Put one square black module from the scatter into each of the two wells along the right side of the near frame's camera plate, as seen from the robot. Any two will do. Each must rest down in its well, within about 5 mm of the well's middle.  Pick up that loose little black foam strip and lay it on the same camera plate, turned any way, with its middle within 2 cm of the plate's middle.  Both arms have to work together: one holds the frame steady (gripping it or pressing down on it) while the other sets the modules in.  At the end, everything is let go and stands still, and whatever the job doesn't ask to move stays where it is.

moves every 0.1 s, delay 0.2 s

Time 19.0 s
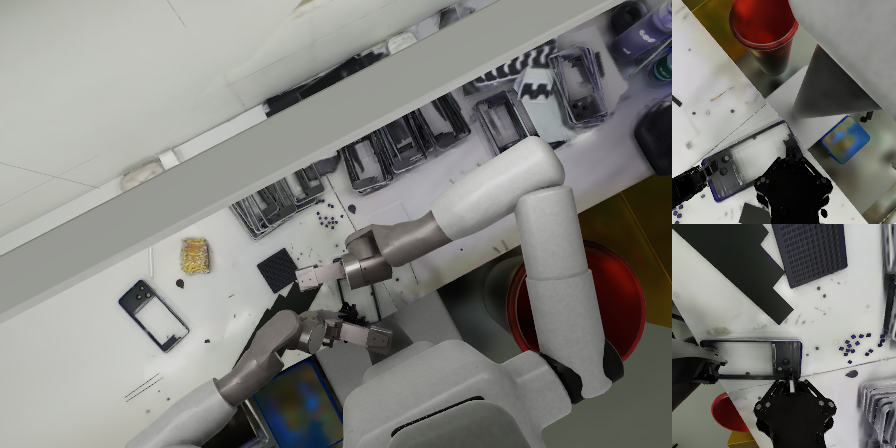C587 R515780241500600500477500597006e573673276 L514782206545589492479502402000e422708160

R501504499e489486496
R500501503
R500500502
hold
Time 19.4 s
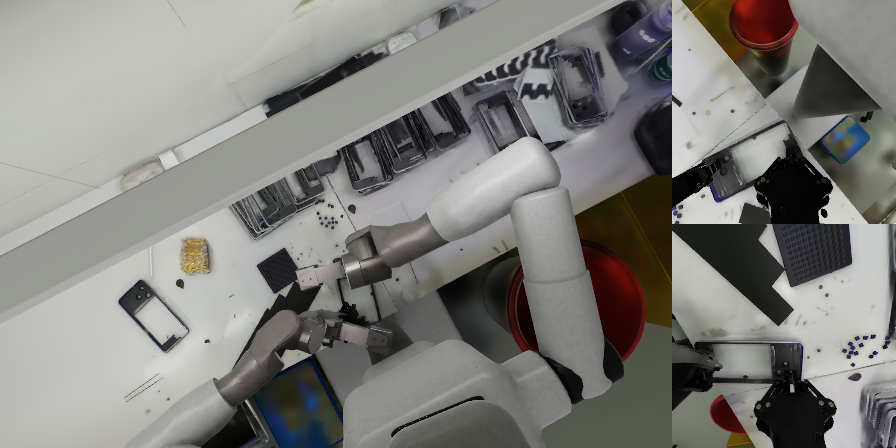C587 R515782241500600500477500597006e571671275 L514782206545589492479502402000e422708160

hold
R500500500500500500514
R500500500500500500505
hold
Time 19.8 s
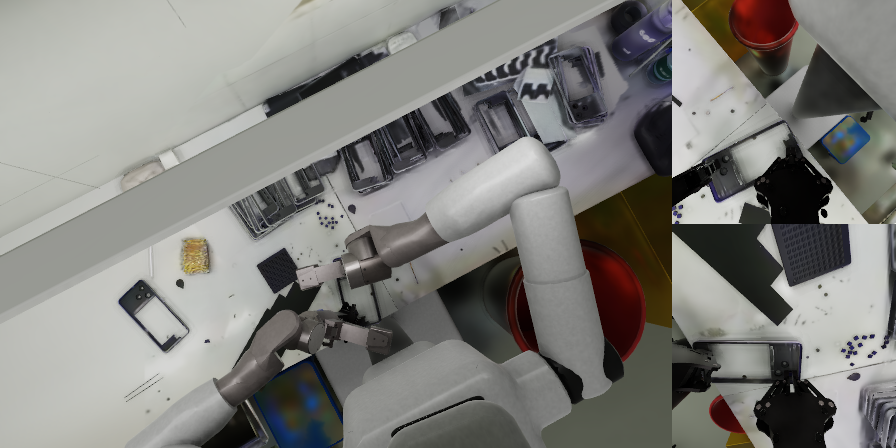C587 R515782241500600500477500597009e570670275 L514782206545589492479502402000e422708160

hold
hold
hold
hold
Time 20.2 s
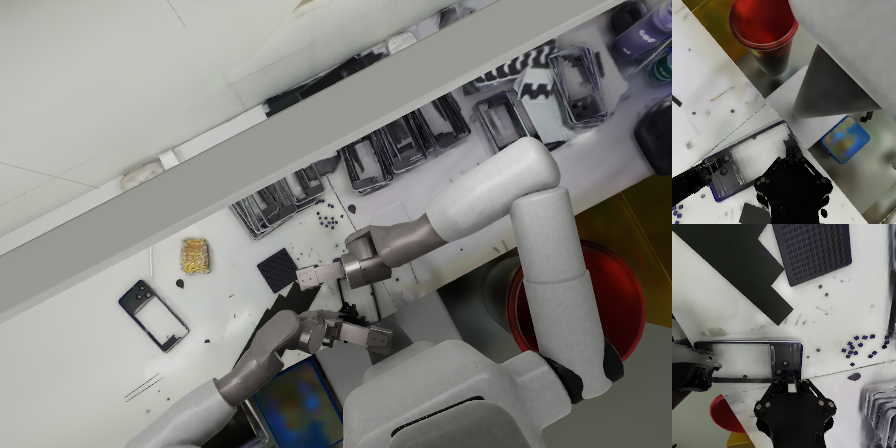C587 R515782241500600500477500597011e570669275 L514782206545589492479502402000e422708160

R500497501
R500494500
R499489503500497500500
R497485506500493500500e498479497
R493487515500485501500e497476496
R491490523501478500500
R490494530501474499500
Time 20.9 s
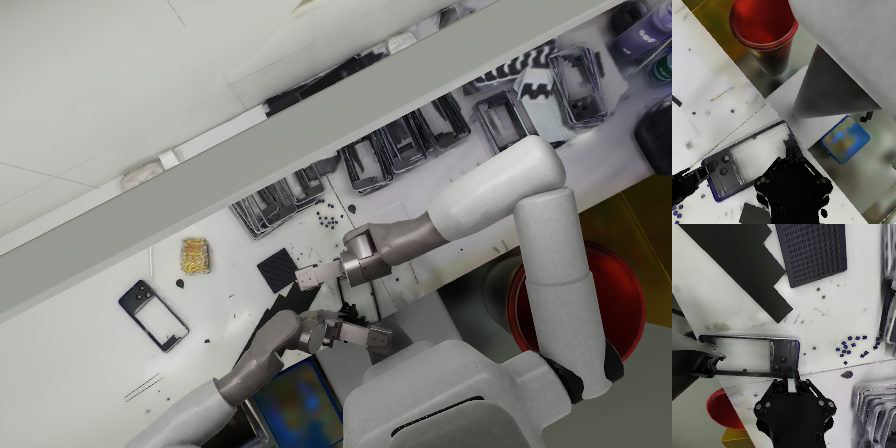C587 R513778244500600500464500593011e570664274 L514782206545589492479502402000e422708160

R488497533501470500500
R489498536501469500500
R490498537501469499500e498498499
R490499534502472499500e503508504
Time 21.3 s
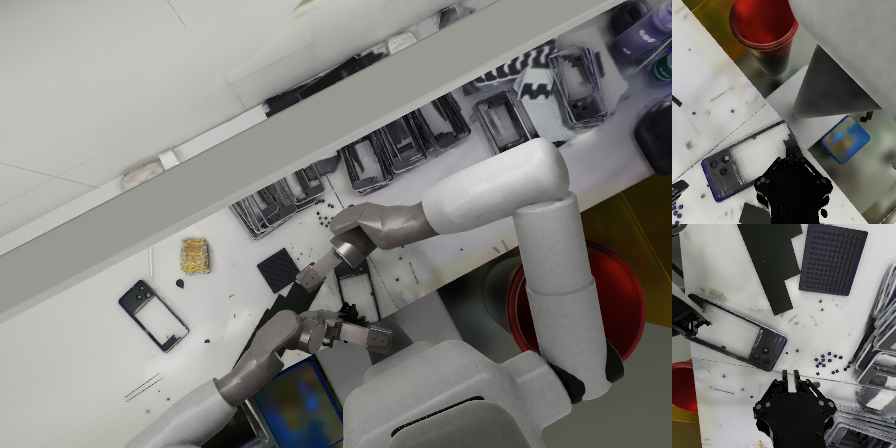C587 R509777255500600499428500569011e567657271 L514782206545589492479502402000e422708160

R490501525500477501500
R493500515499484501500
R497500512500491499500e506511505
R498499506500496499500e507511505
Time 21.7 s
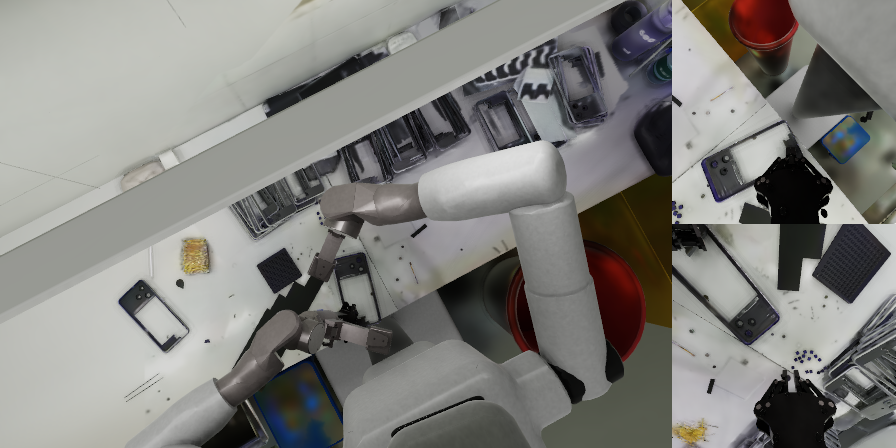C587 R505776267500600500408500540011e566658271 L514782206545589492479502402000e422708160

R498500498
R499500498
hold
hold
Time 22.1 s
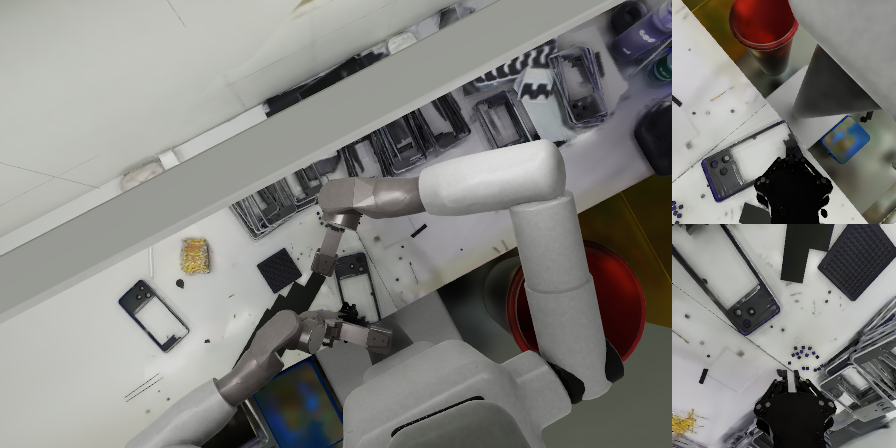C587 R505776269500600500407500536011e567660272 L514782206545589492479502402000e422708160

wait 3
R500503499
R500506500500501500500
R500512500501502500500
R500517500501503500500e505524506
R501517499e507526507
R500514497498503501500
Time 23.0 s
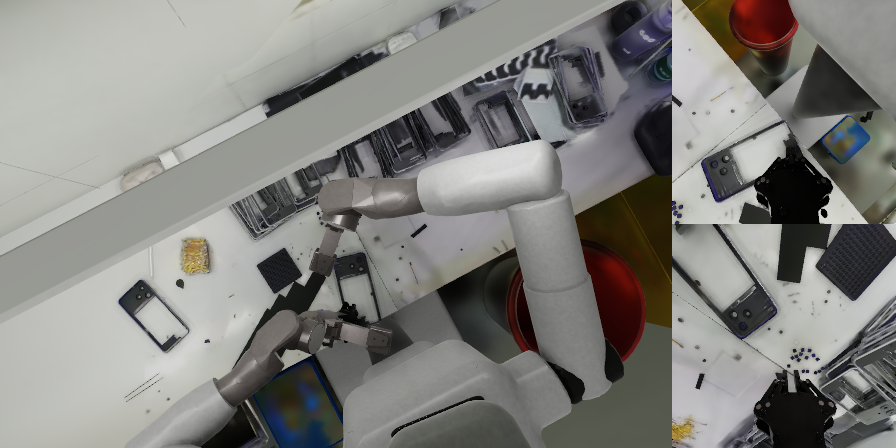C587 R505780269501600502408500538011e567663273 L514782206545589492479502402000e422708160

R499508499
R500504500
hold
hold
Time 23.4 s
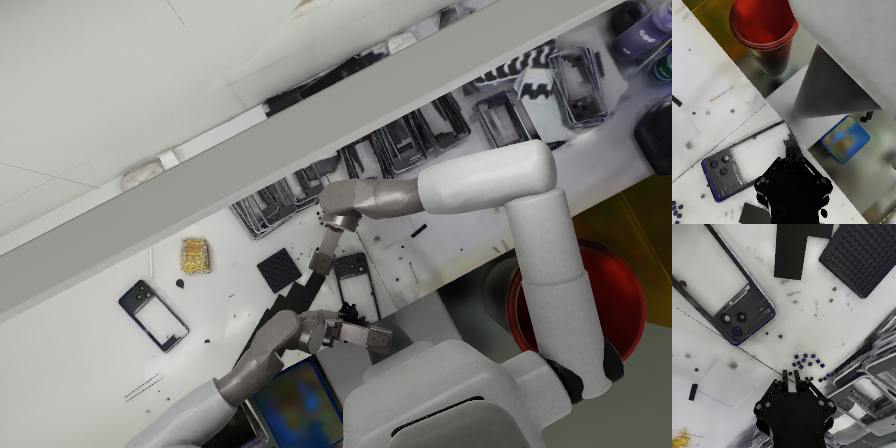C587 R505784269500600500409500541010e569669274 L514782206545589492479502402000e422708160

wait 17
R500502500500499500495
R500502500500499500495
R501501500500500499495
R501501500500500499495
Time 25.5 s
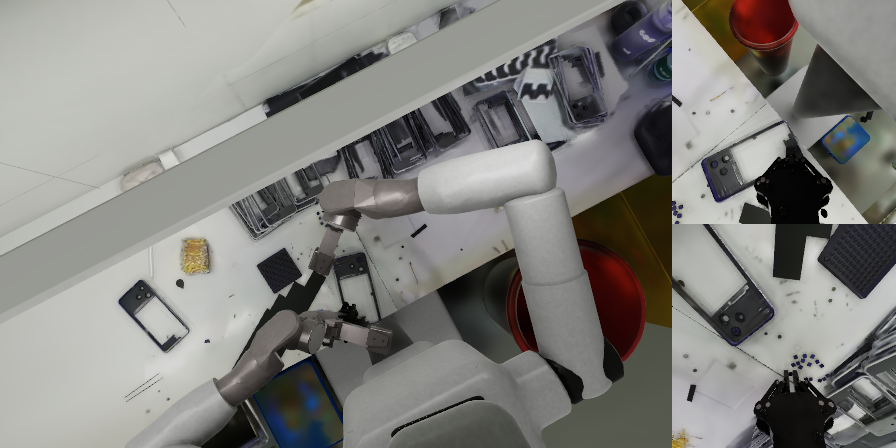C587 R504784269499600500409499540005e569669274 L514782206545589492479502402000e422708160

R501501500500500500495
R501501500500500500495
R501497500500500500507
R501494500
R501487499500501500500
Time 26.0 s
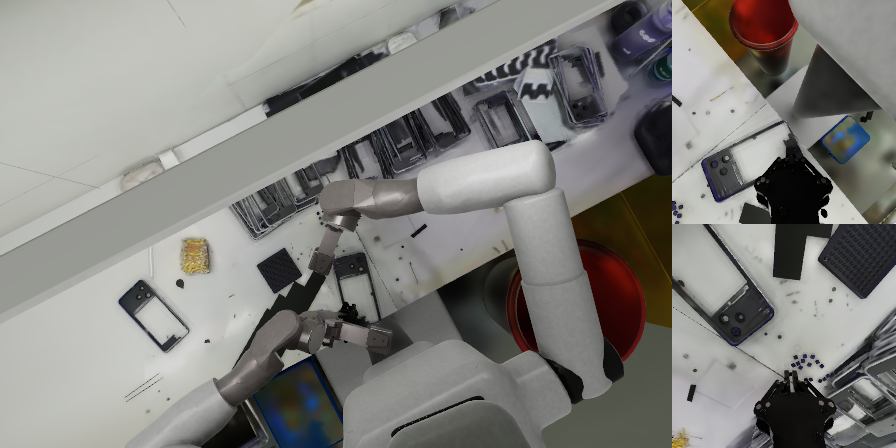C587 R505784268500600500409500540005e569669274 L514782206545589492479502402000e422708160

R500481498501503500500
R502481488501510500500e513498503
R505484479500517501500e516504505
R509491465498524501500
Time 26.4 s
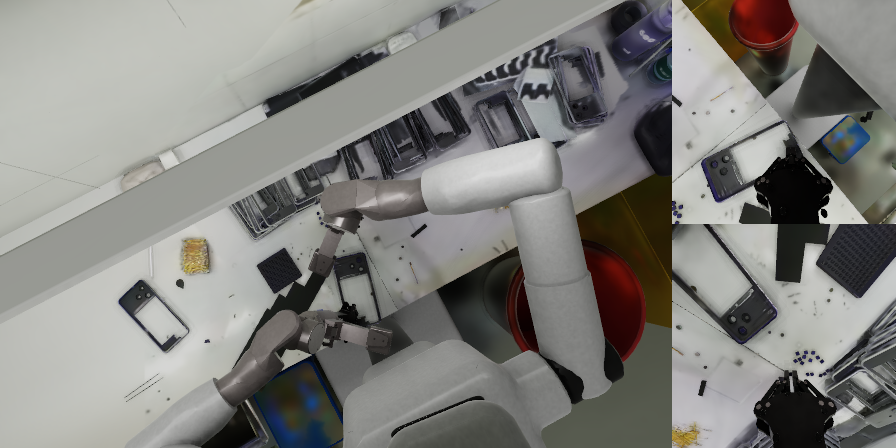C587 R506779267501600502412500548005e571668275 L514782206545589492479502402000e422708160

R512496460499529501500
R514499455499531501500
R515499452498532501500
R513500454497529501500
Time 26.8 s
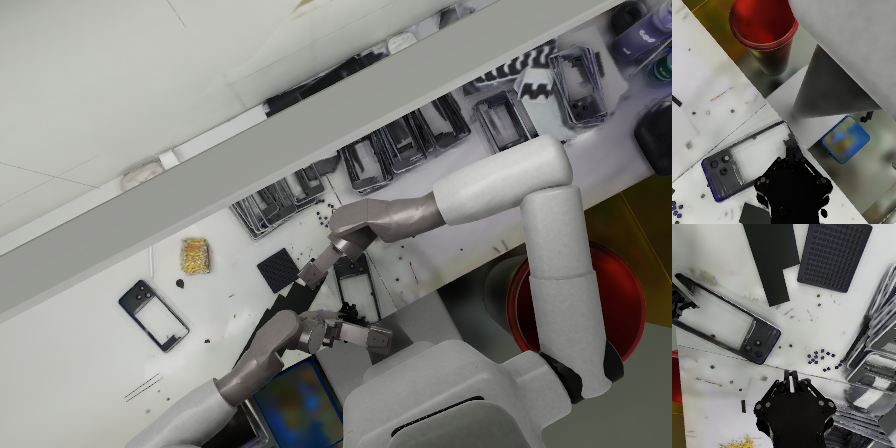C587 R511776253501600503440498580005e577674276 L514782206545589492479502402000e422708160

R514498462500530500500
R515498467501526498500
R517498471501522497500e485480498
R514498481501515497500e485475498
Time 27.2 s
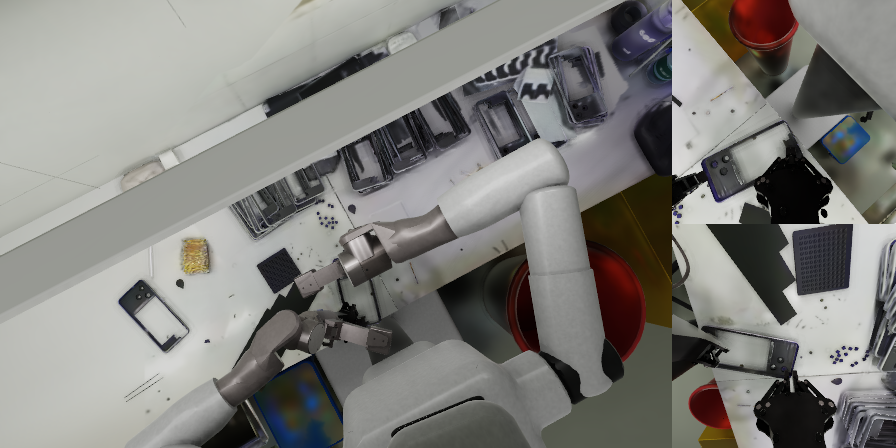C587 R513777241498600500465500594005e578680277 L514782206545589492479502402000e422708160

R510497497503507497500e490481499
R502498504
R498499501
R498499501
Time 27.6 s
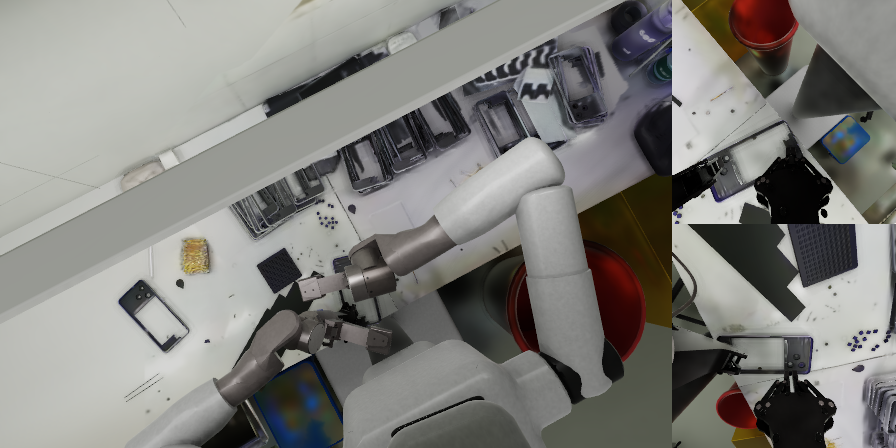C587 R516777236501600500477500597005e575677276 L514782206545589492479502402000e422708160

R499499501
R499499501
R499499501
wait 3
R499502500
R500505500
R500510500e492491498
R501513499e489489497
R501510503
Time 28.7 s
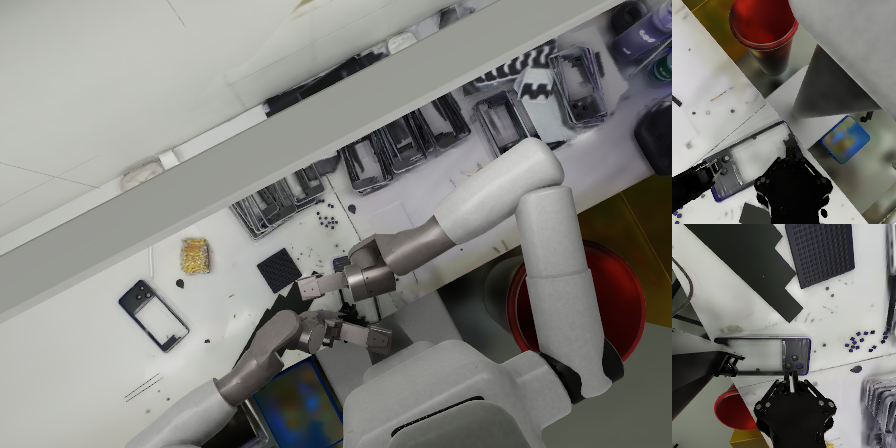C587 R516778235500600499478501597005e574676276 L514782206545589492479502402000e422708160

R501508501
R501506499
R501505498e491489497
R501503499e492487497
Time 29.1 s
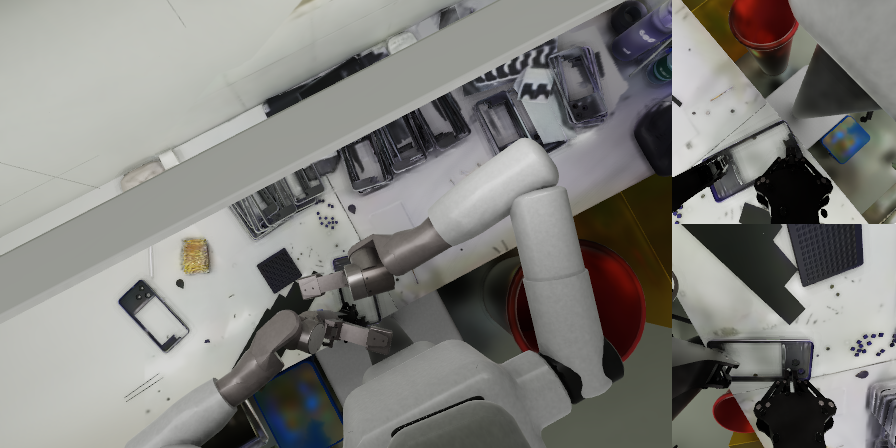C587 R516781236500600501477499597005e571674275 L514782206545589492479502402000e422708160

R501500503
hold
hold
hold
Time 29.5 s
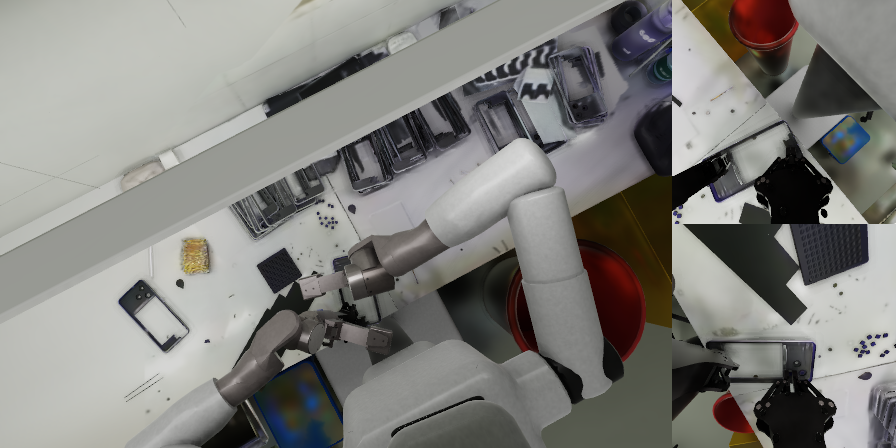C587 R516782236501600500477500597005e570672275 L514782206545589492479502402000e422708160

R500500500500500500514 L500501500500500501490
R500500500500500500509
R500500500500500500505
hold
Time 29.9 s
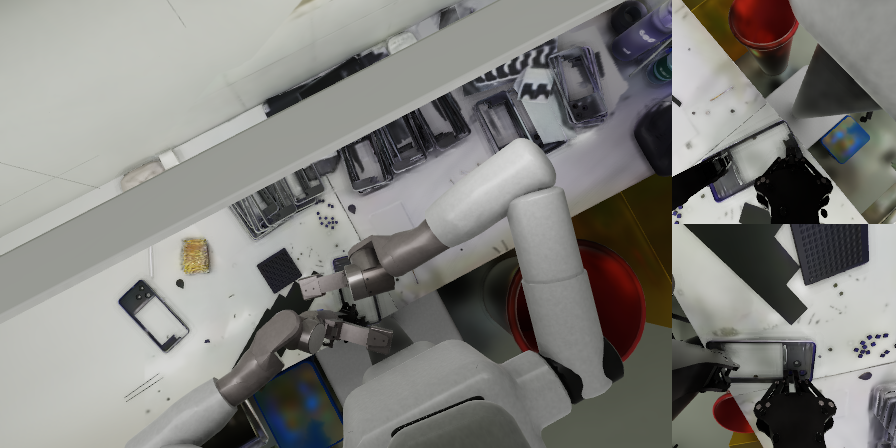C587 R516782235501600500477500597013e570672275 L514782206544589492479502402000e422708160

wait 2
R500497501 L500497500
R500494501 L500493500
R505489502499498500500 L500491500
R508485504499497500500e508479500 L501489500
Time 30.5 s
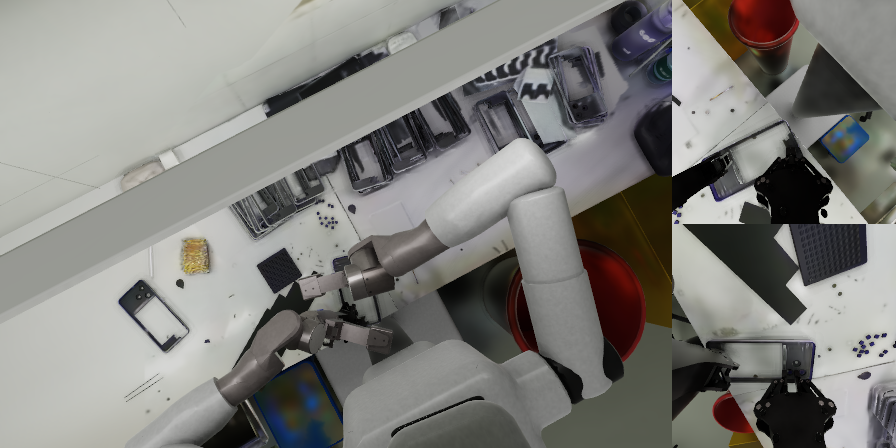C587 R516781236501600501477499597013e571670275 L513782206543590491479501402000e422708159

R519486512500494500500e519476502 L494485499501499498500
R528489520501489500500 L487481499
R539494523500488500500 L473481496501498498500e488472473
R543496525499487500500 L464481494501497497500e489466462
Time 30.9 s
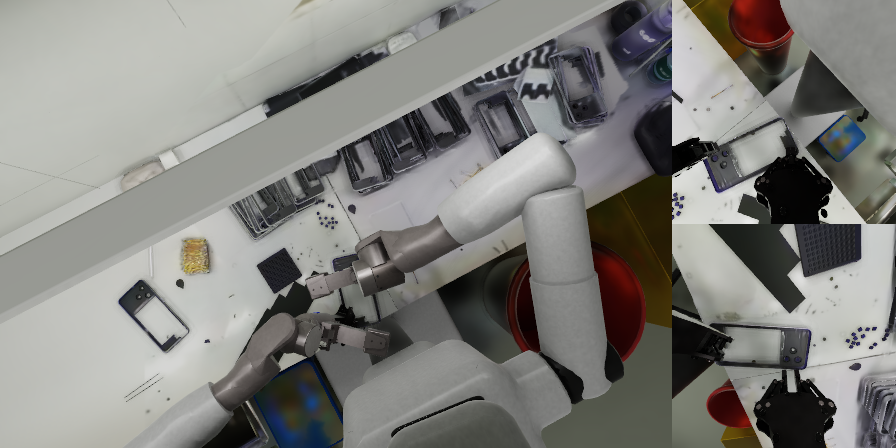C587 R523777241500600501467499594013e578664275 L510778204544589491480500402000e420703155

R546497526499486499500 L454485491501497498500
R544497528500486499500 L452485489501497497500
R541497525500488499500e545489493 L450485491501496497500
R537496523500490499500e546496492 L449486492500495498500
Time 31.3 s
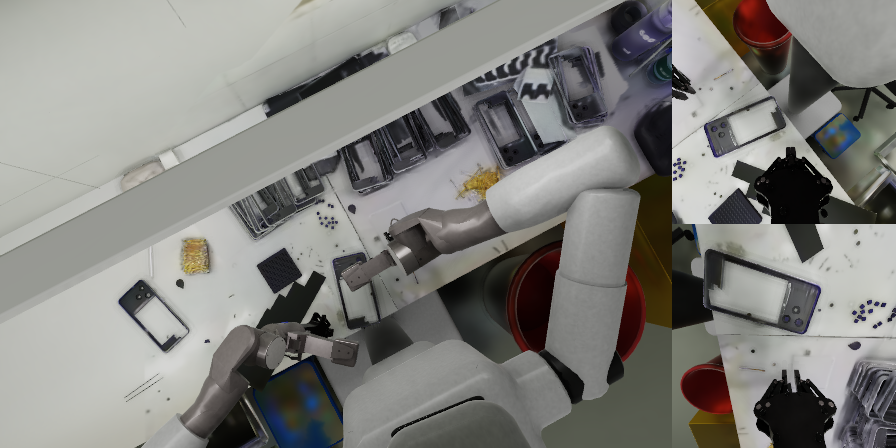C587 R540776252500600500446500584013e595657275 L493772200549587493483501401000e418691140

R525498512499494500500 L449486492501495498500
R516498508500497500500 L449486493501496498500
R508498502e517508498 L449487492501496498500
R502499499e515513500 L449487493501495498500
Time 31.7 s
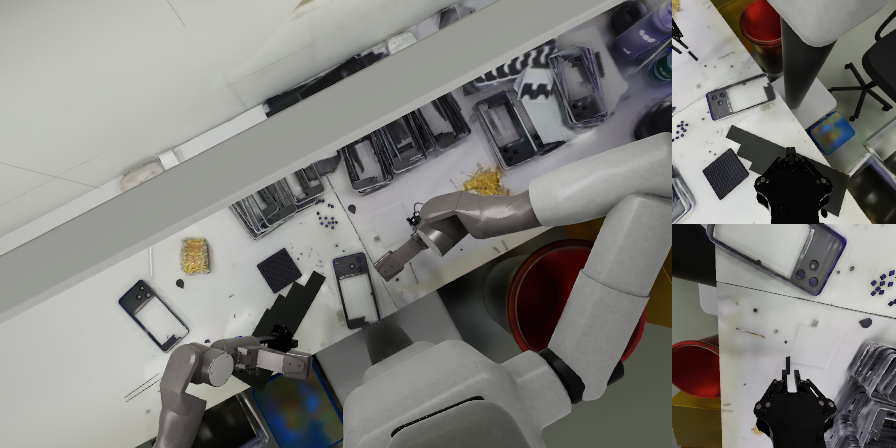C587 R551775259500600501437499578013e607655272 L473767195553585495488501401000e420681125

R499500496 L453487493500496498500
R499500496 L458488495501497498500
R500499497 L471491498502498499500
R500499498e513516500 L481494500501498500500
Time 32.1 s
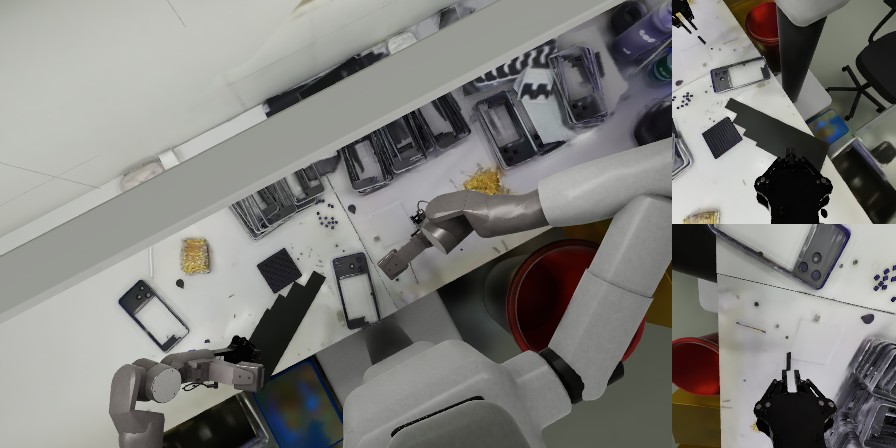C587 R552775260500600501437499578013e612658272 L454763190557582497493501400000e423676119

Re513516500 L493495502
R499501497 L498496503
L501496503
L501497504
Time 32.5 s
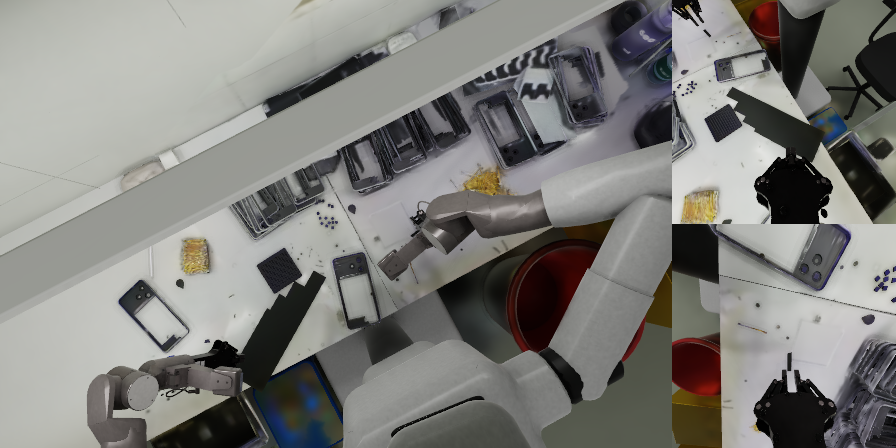C587 R552775259500600500437500578013e614661272 L449762189557582498496500400000e423676117

L502497504
L502497504
L502498503
L502498502
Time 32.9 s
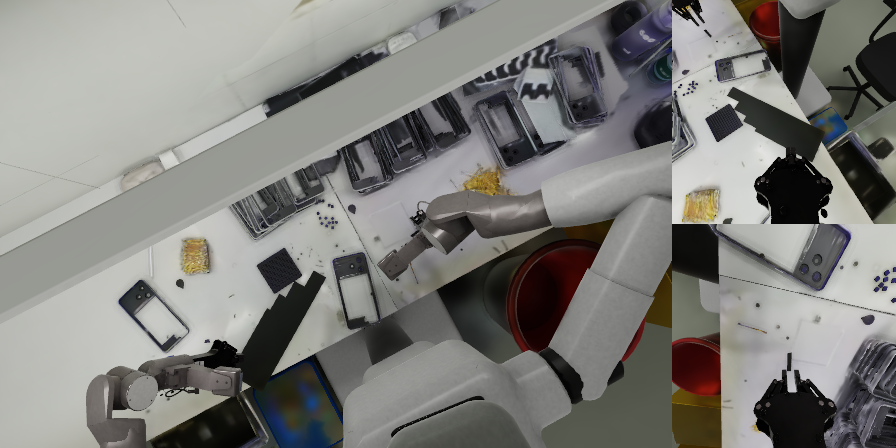C587 R552775259500600501437500578013e614661272 L449762190557582498496501400000e423676117

hold
hold
hold
hold
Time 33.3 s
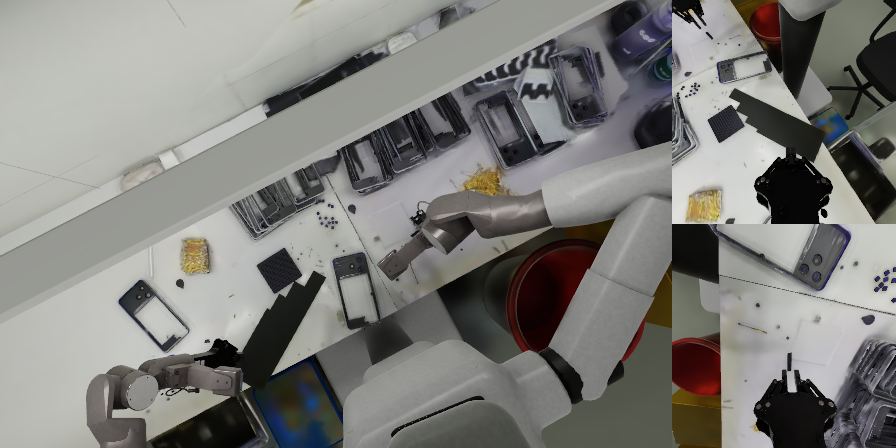C587 R552775259500600501437500578013e614662272 L450761190557582499495502400000e423676117

R500504500
R500508500
R500514501
R500519502e504526502
R500518501e507529501
R501516497
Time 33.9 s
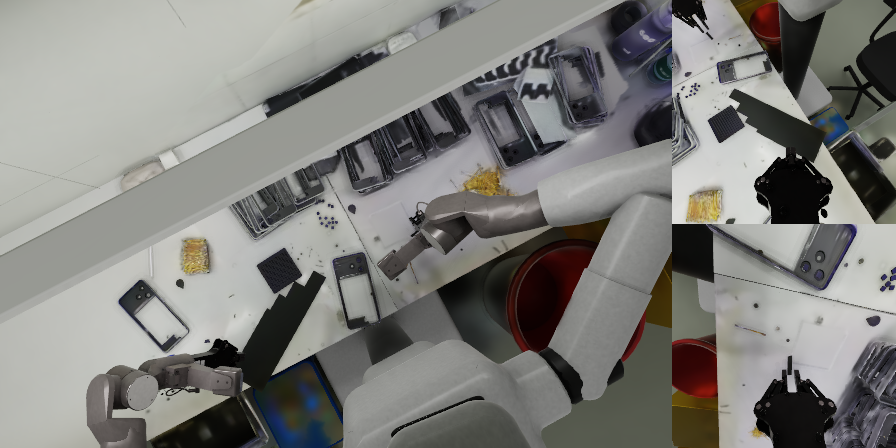C587 R552780260500600502436499577013e614665273 L450761190557582499495502400000e423676117

R501510498
R500505501
R499502501e504508499
R500502501e505508499
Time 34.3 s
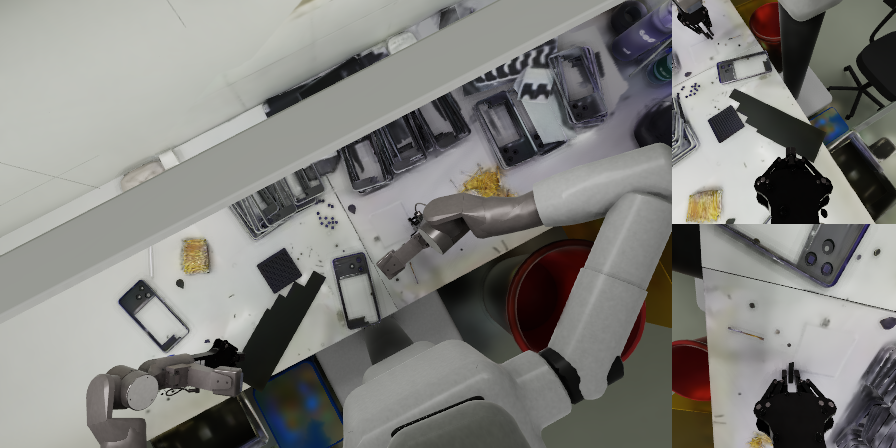C587 R552784259500600500437500578012e616671273 L450761190557582499495502400000e423676117

R501502500
R501502501
R500502501
R500502501
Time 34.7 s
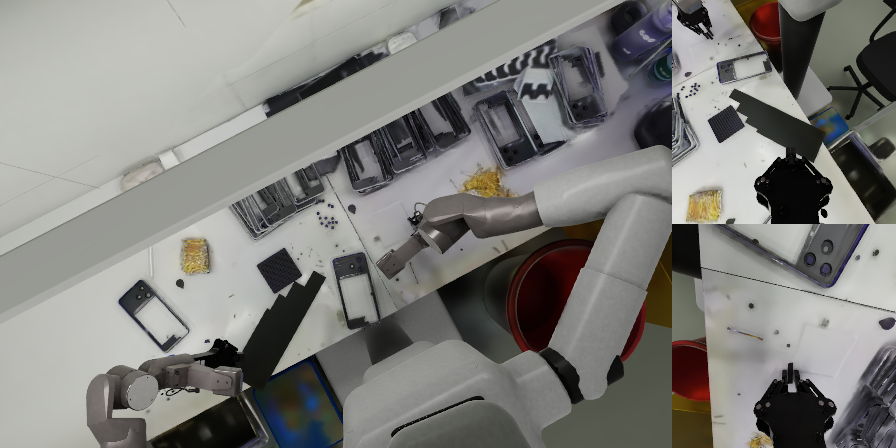C587 R552784259500600500437500578012e616673273 L450761190557582499495502400000e423676117

R501502501
R501502501
R501502501
R501502501
R501502501
R501502501
R501502501
R501502501500499500495
R501502501500499500495
R501502500500500499495
R501501500500500499495
R501501500500500500495
R501501500500500500495
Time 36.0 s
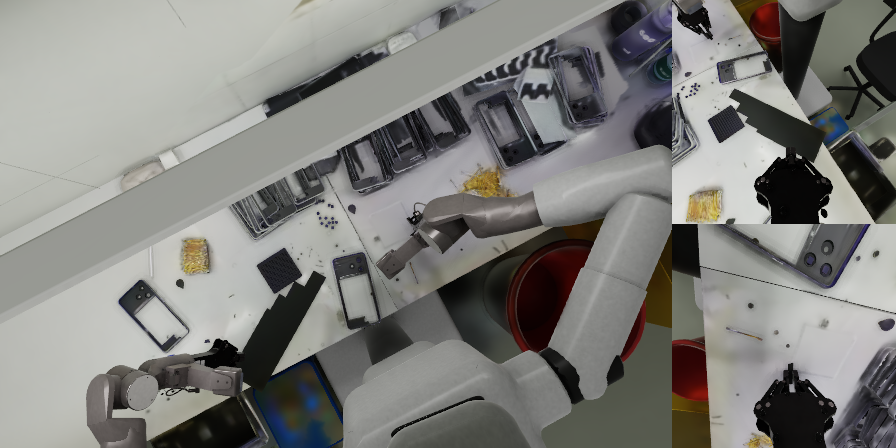C587 R551784259500600501436499577008e616673273 L450761190557582499495502400000e423676117

R501498500500500500508
R501495500
R499488499
R496483499
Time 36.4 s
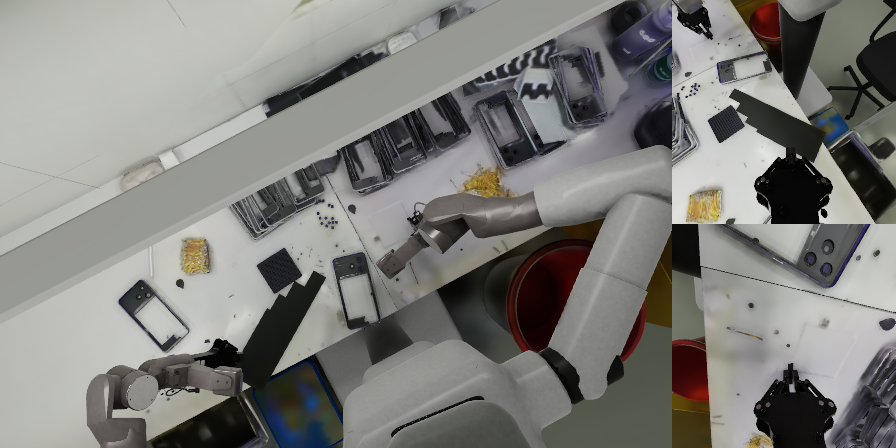C587 R552783259500600500437500577008e617673273 L450761190557582499495502400000e423676117

R485483495e496503502
R475484491e486507506
R463491481
R457497477
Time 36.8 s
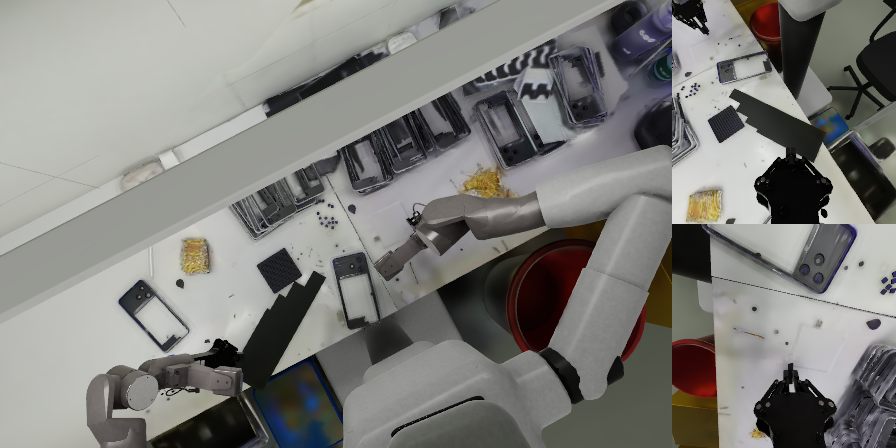C587 R548777258501600501437500578008e613673274 L450761190557582499495502400000e423676117

R453500475
R452500475
R451500474
R451500474
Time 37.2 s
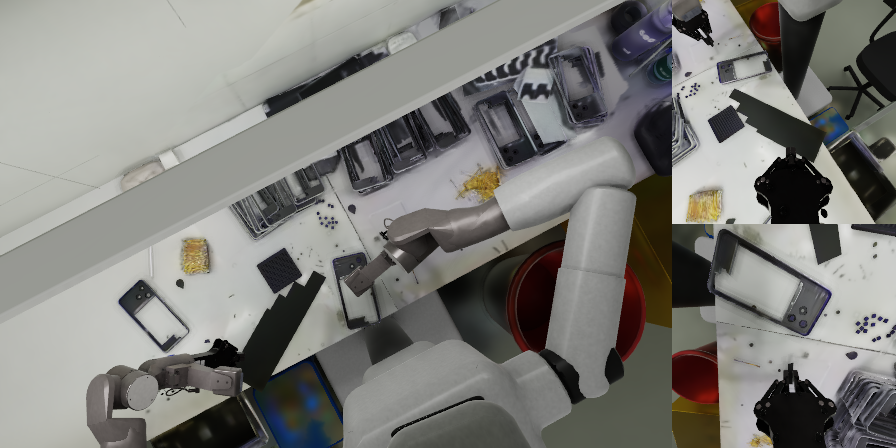C587 R530776248501600501437500578008e597679277 L450761190557582499495502400000e423676117

R455499476e448501496
R460499480
R472499490
R482499493
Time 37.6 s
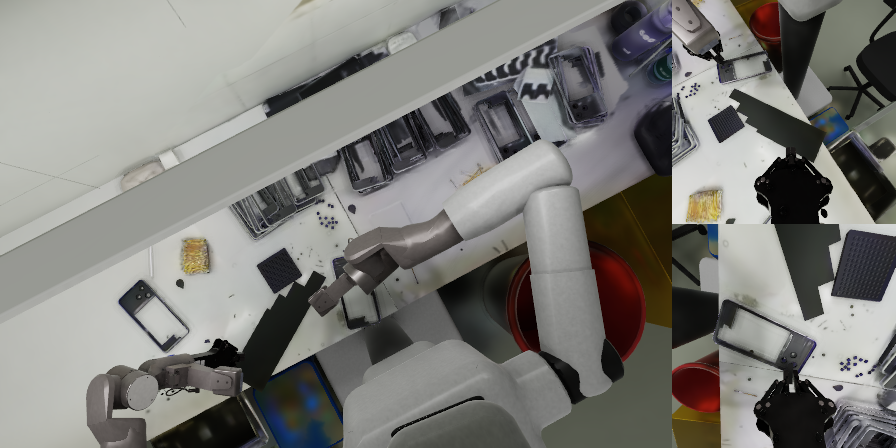C587 R513777239500600500437500578008e579683276 L450761190557582499495502400000e423676117

R490498498e488492497
R496498500e494492499
R499499503
hold
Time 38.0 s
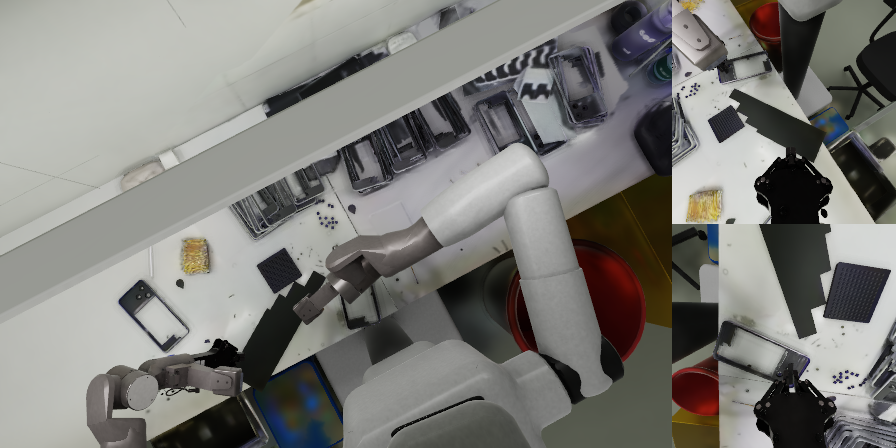C587 R509776237500600500437500577008e571681275 L450761190557582499495502400000e423676117

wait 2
R499502500
R500504499
R501509498
R501512497e491493498
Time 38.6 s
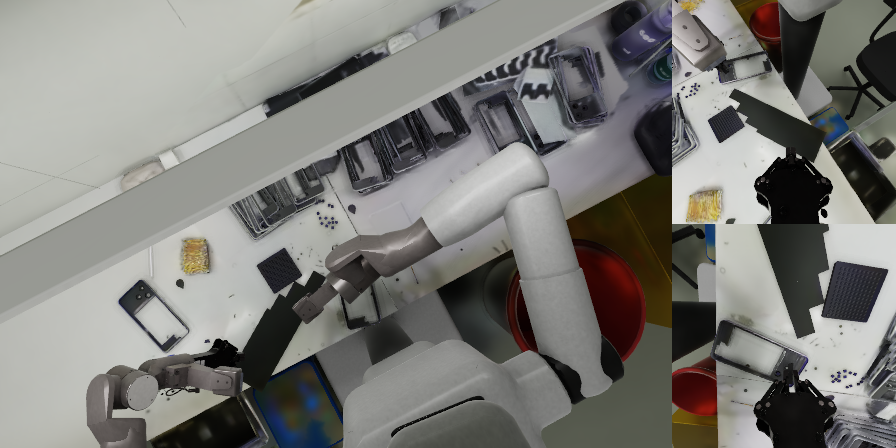C587 R508777237500600501436499577008e570680275 L450761190557582499495502400000e423676117

R501511498e489488497
R501508503
R500505503
R500504500e492489498
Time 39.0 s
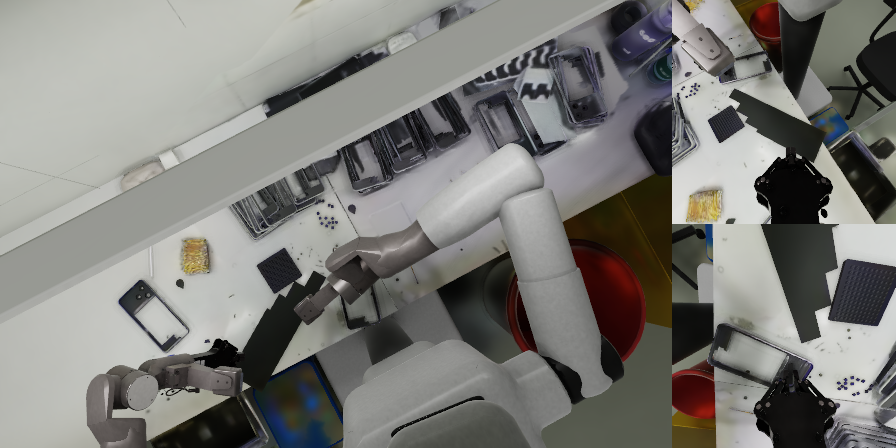C587 R509781237500600501436499577008e568678274 L450761190557582499495502400000e423676117

R500502500e493488498
R500500503
hold
hold
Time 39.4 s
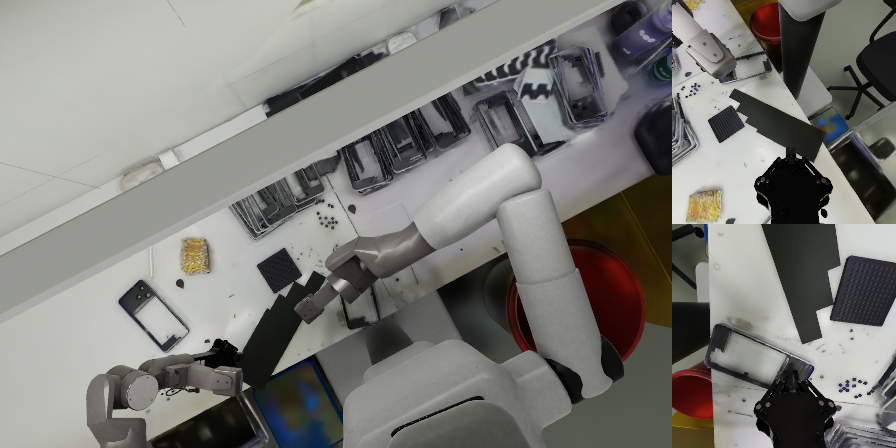C587 R509782236500600501436499577008e566676274 L450761190557582499495502400000e423676117

hold
R500500500500500500514
R500500500500500500506
hold
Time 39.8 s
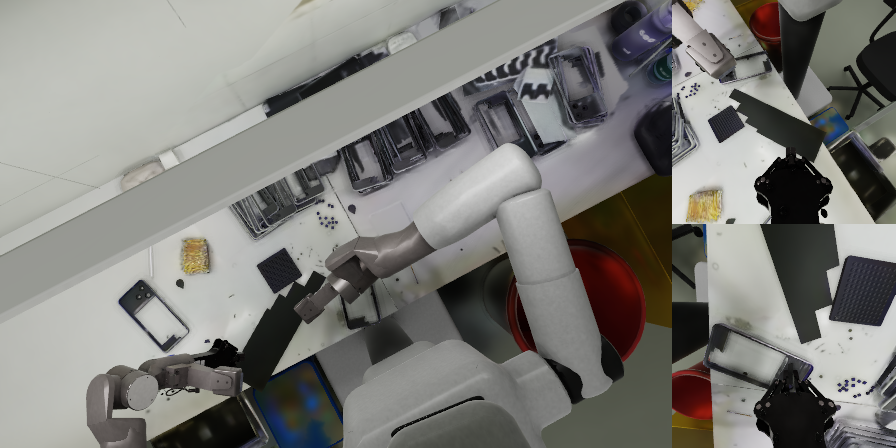C587 R508782236500600501436499577011e566676274 L450761190557582499495502400000e423676117

hold
hold
hold
hold
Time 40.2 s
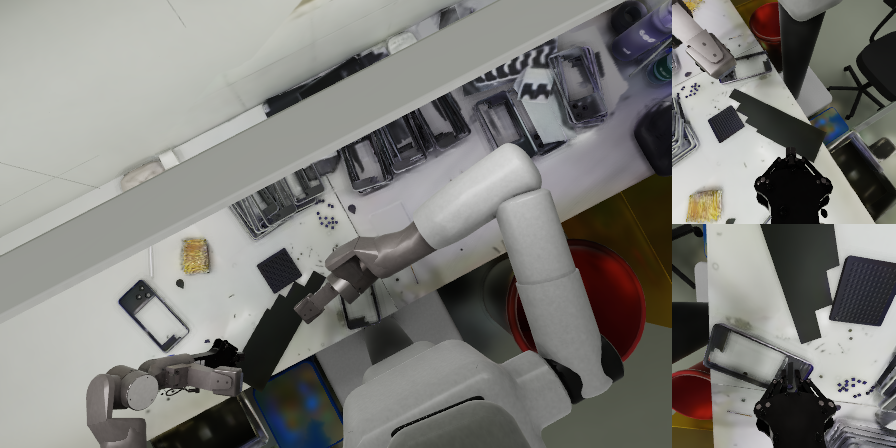C587 R508782236500600501436499577015e567676274 L450761190557582499495502400000e423676117

R500496501
R500492501
R506484505499502501500
R511477510498503502500e515467502
R521473522498505503500e532458504
R529472535499506505500
